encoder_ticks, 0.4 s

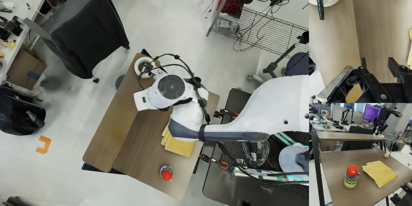R joints -5 37 7 -99 -10 147 -75, 723 16 206, 20 -2 -98, -97 13 -20, 47. Camera 643 166 949, 9 -21 -97, -92 -38 0
1993,2469,2125,925,1931,3724,1199,47

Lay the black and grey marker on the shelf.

1930,2542,2155,1054,1955,3676,1095,47
